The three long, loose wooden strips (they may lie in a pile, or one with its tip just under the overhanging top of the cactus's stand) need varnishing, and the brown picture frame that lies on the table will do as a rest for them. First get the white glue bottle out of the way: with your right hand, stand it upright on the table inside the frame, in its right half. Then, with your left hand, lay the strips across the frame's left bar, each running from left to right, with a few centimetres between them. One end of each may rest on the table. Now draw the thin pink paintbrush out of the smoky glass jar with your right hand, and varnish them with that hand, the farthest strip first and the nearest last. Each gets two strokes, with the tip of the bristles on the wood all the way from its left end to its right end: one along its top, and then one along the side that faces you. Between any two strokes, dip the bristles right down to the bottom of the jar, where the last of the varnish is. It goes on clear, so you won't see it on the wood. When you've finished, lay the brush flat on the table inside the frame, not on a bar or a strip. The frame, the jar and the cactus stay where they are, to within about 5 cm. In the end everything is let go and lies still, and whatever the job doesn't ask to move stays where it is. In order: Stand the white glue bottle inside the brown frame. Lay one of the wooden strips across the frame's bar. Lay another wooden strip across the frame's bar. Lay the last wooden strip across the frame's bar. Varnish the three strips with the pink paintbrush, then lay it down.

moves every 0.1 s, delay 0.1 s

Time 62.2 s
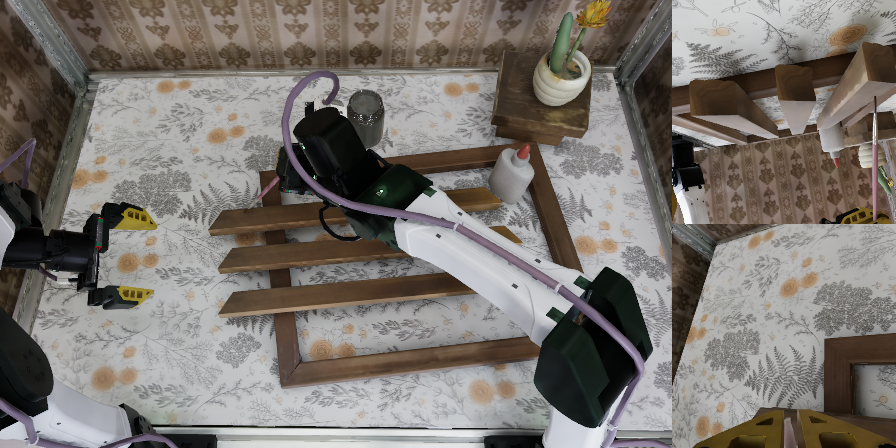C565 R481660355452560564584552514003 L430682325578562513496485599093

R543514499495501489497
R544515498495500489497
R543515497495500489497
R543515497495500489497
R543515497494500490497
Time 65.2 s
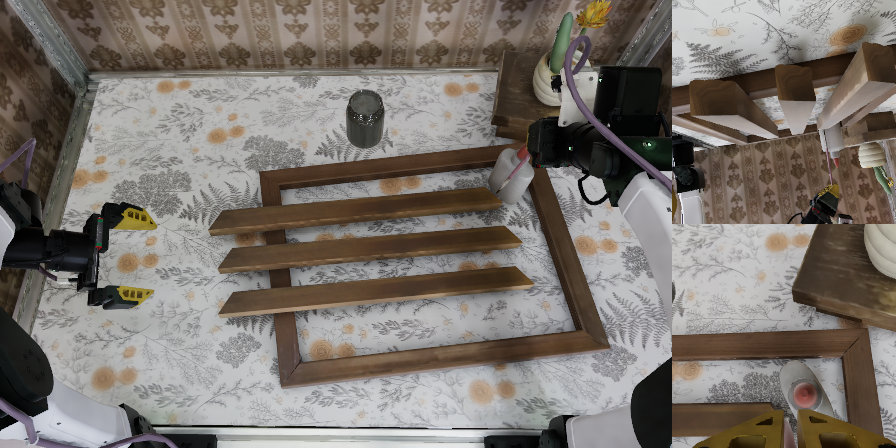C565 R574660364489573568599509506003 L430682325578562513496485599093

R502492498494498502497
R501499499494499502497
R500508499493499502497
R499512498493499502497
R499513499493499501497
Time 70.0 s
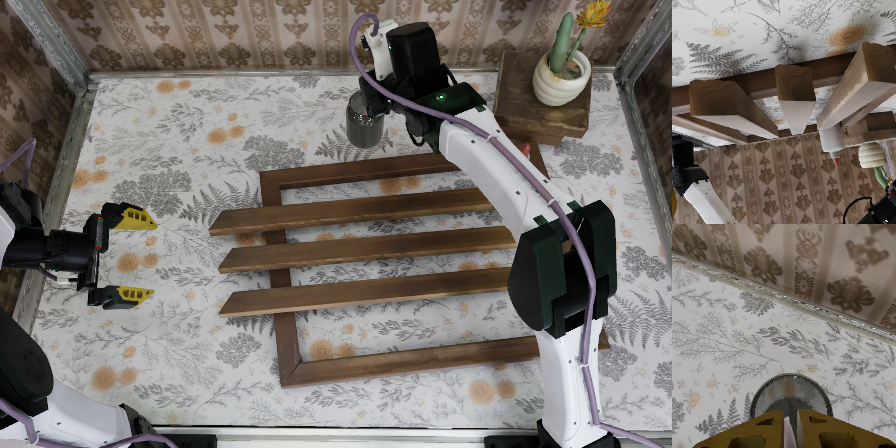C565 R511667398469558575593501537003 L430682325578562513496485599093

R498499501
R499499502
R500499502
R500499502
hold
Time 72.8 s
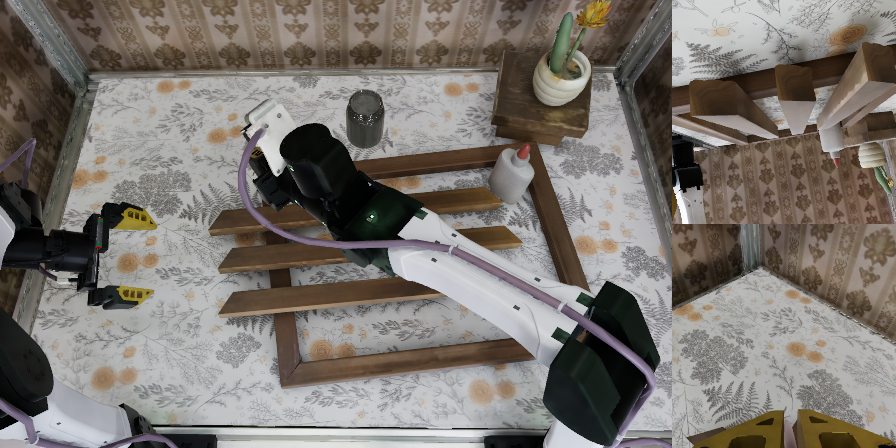C565 R467647348441536572576496565003 L430682325578562513496485599093

R452499452503491504497
R455507459502492503497
R457511465501493502497
R469508474500496501497
R480501482500498501497
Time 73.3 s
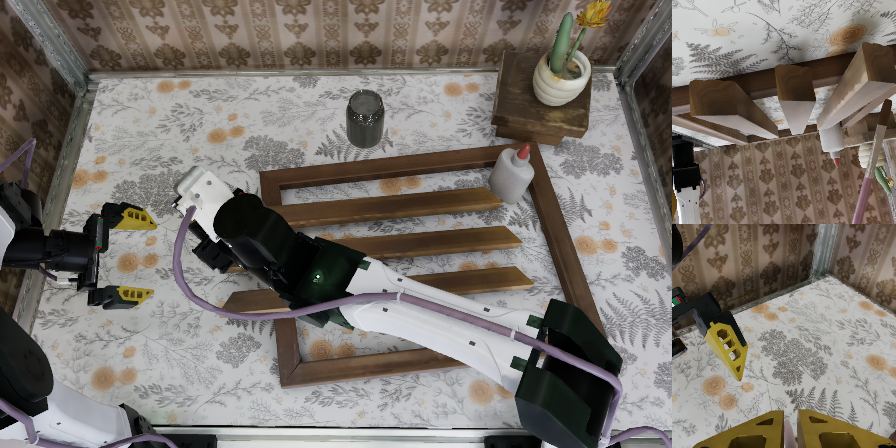C565 R446653326429535562564494577003 L430682325578562513496485599093

R495499493500500500497
R504502500499502499497
R511507506498503497497
R516512509497504496497
R517515509497504495497
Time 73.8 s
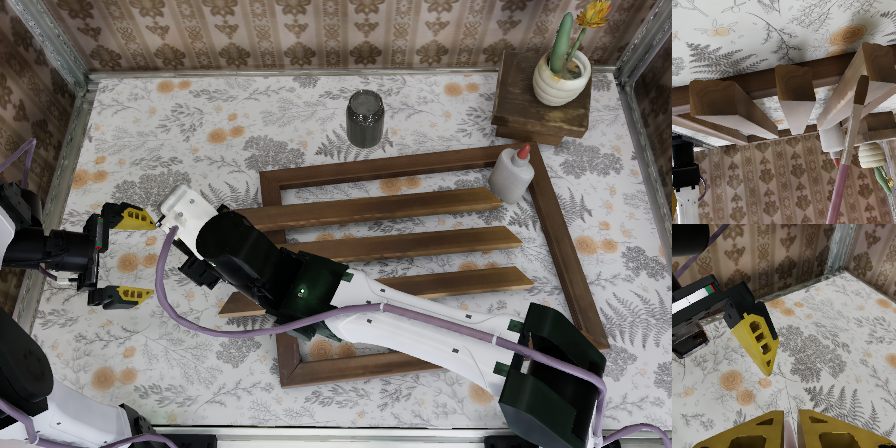C565 R444653324429535561563493577003 L430682325578562513496485599093

R518518508496504495497
R517516507496504495497
R516514506497503495497
R514510504497503496497
R514510503497503496497
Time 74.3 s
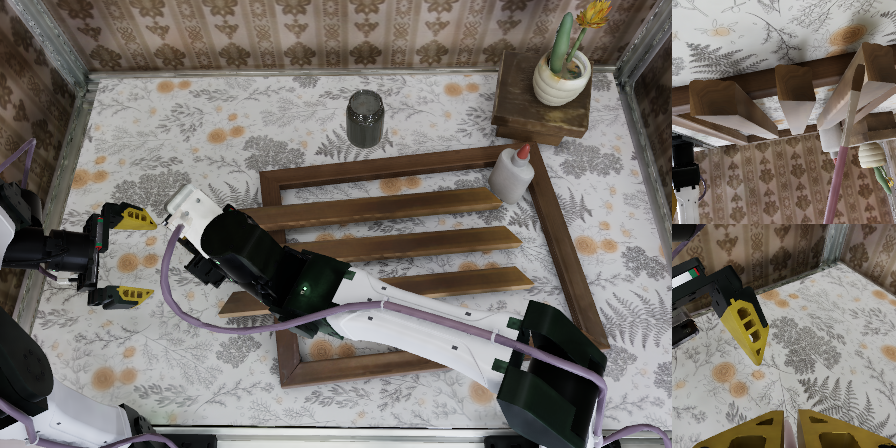C565 R445656325431537562564493577003 L430682325578562513496485599093

R513509503497503496497
R513509503497503496497
R513509503497502496497
R513509503497502496497
R512507503498502497497
R508500501
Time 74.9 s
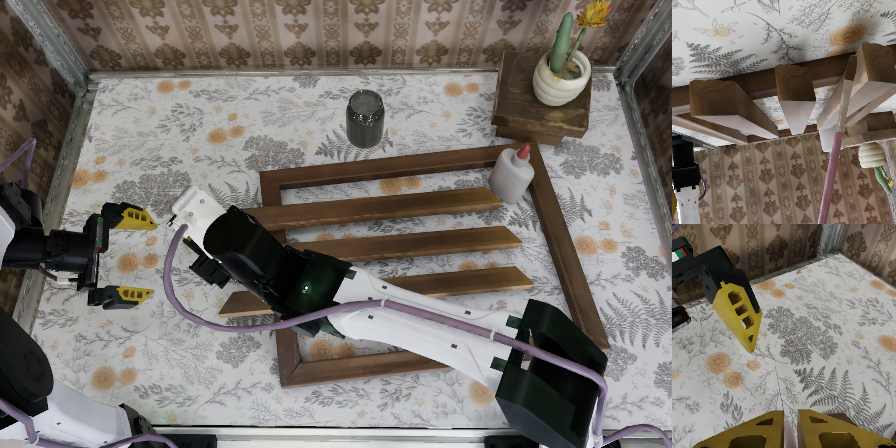C565 R447659326433541562565492576003 L430682325578562513496485599093

R504493499
R502489499
R501488499500500503497
R501489499
R500493499
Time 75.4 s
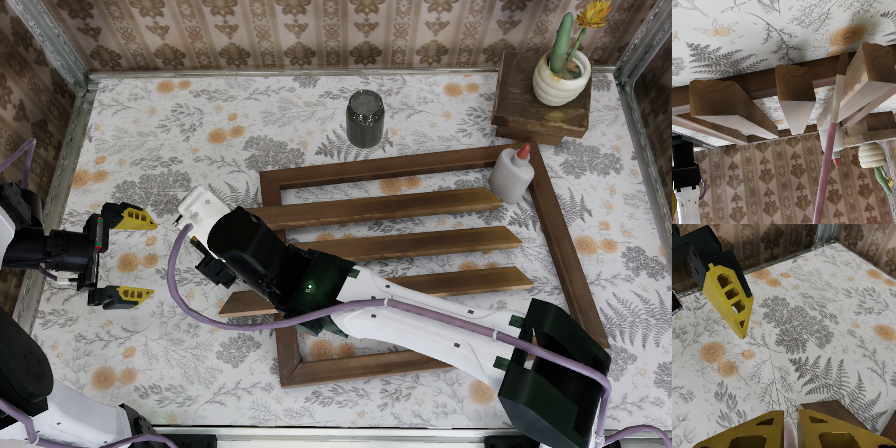C565 R449659326434542562565492575003 L430682325578562513496485599093

R500497500
hold
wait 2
R503502505500501500497
R506503509500502499497
R511503511500503499497
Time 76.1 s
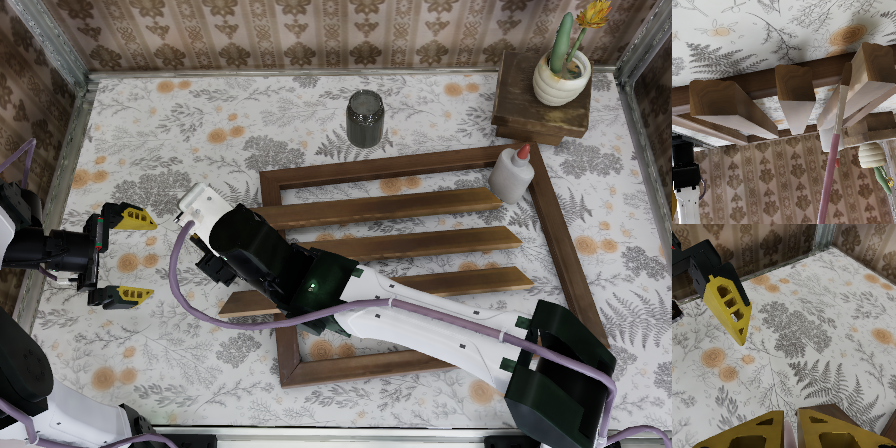C565 R449658327434541563566492575003 L430682325578562513496485599093

R514504511500503499497
R519504508499503499497
R522501506500503499497
R527497506500504499497
R531497506500504499497
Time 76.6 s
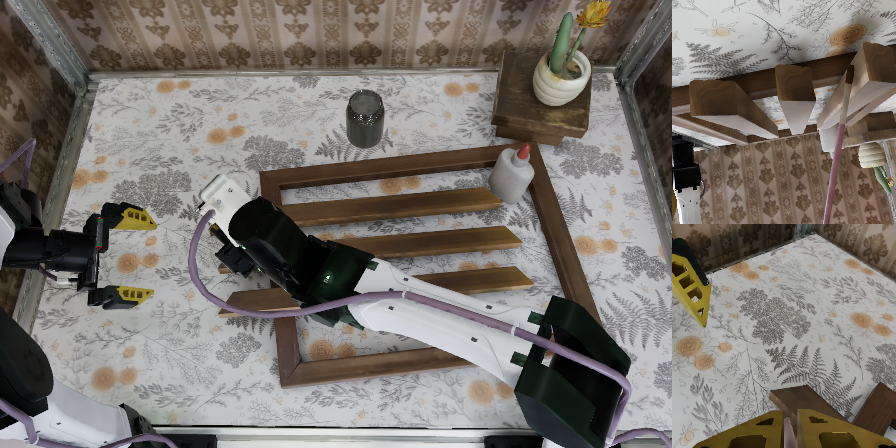C565 R458661331438544565570492571003 L430682325578562513496485599093

R536498507500505499497
R539502507500505498497
R540503507499505498497
R540503507500505498497
R540503507500506498497
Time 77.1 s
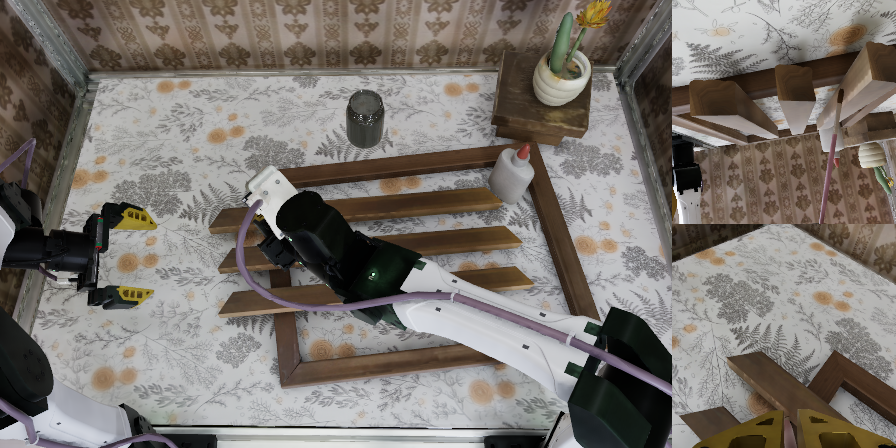C565 R472660333444546569574492566003 L430682325578562513496485599093

R540504506500506498497
R540504506500506498497
R541505506500507498497
R541505507500507498497
R541506507500507498497
